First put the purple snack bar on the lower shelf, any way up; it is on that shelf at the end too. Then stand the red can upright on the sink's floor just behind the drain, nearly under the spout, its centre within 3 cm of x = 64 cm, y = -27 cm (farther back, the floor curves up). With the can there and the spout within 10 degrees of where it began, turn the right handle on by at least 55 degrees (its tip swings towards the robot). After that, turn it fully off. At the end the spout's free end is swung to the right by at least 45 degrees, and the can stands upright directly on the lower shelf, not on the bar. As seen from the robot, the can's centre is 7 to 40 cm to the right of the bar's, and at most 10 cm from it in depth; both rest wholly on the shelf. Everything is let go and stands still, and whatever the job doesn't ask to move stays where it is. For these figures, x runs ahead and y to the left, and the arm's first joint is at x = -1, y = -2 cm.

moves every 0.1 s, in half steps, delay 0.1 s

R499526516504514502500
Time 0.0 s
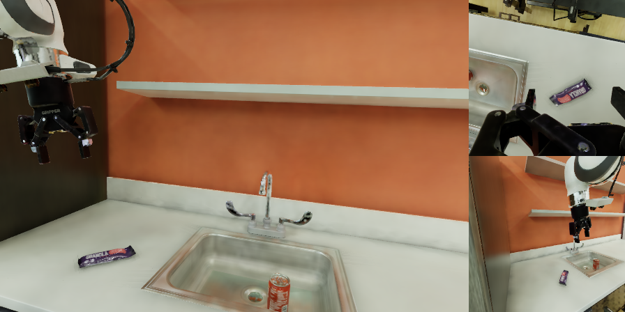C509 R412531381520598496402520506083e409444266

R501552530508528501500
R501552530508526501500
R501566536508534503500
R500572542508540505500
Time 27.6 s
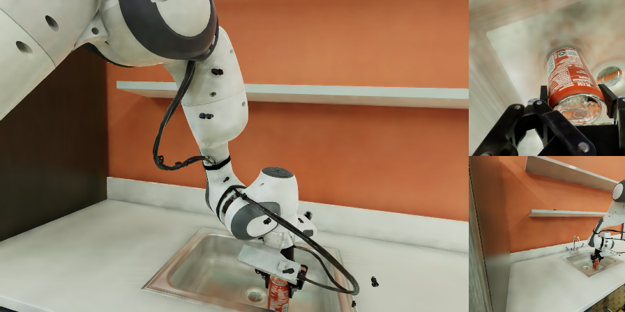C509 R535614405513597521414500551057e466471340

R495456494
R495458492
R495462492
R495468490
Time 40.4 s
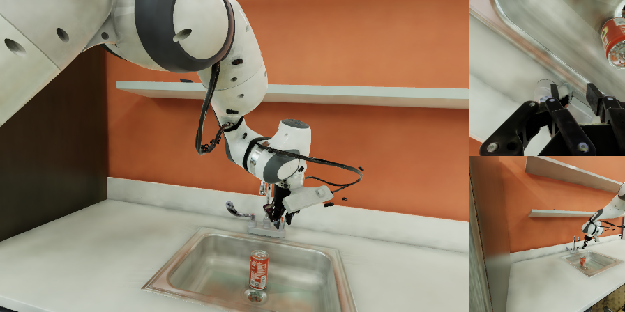C509 R541584442506592538410522462035e471473336

R502502504
R503502506
R503502506
R503502506
R503502506
R503502506
R503502506
R503502506
R503502506
R503502506
R502502504
R502500504
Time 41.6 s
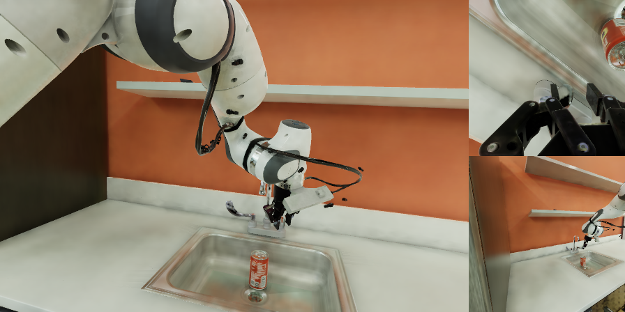C509 R541584442506592538410522462035e471473336

hold
hold
hold
hold
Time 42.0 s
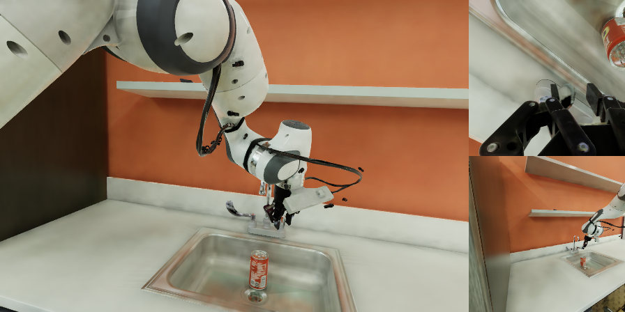C509 R541584442506592539410522462035e472473336

hold
hold
R528494498500496496517
R554486495499492492517
R580484499499486484514
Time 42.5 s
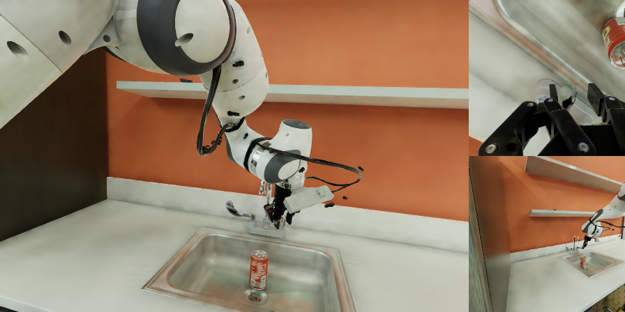C509 R542584443506592539411522461042e472474336

R595486504498482476505
R598494518498478472500
R597500530495476468500
R593502548495474466500
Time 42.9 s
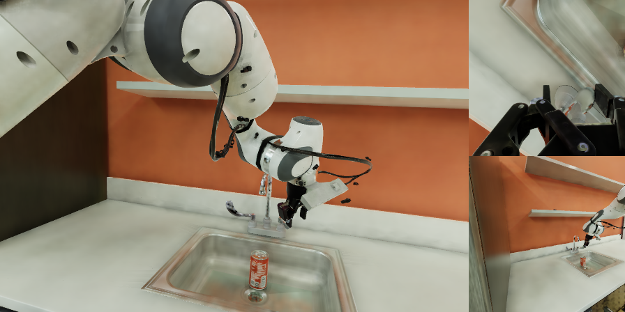C509 R554581443512591539417531453052e474478337

R586506563493474464500
R568508564493478468500
R553508560494484474500
R540508549494488480500
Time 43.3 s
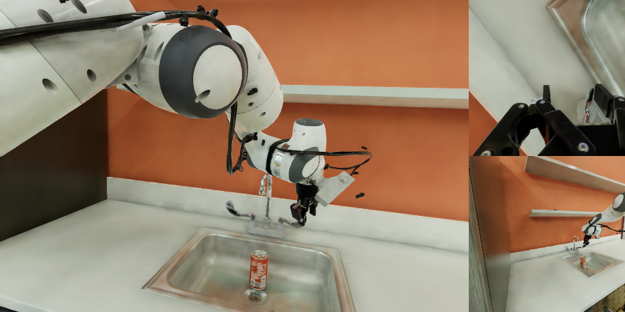C509 R564581450520590538429540442052e476486342

R535504537495492484500
R530502527497494488500
R528502522497498490500
R524502518499500492500
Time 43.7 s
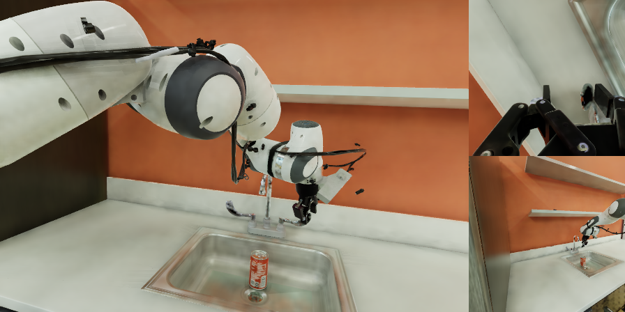C509 R566582455523590538434543438052e476493346

R521502516497500494500
R519502516
R519502516
R519502516
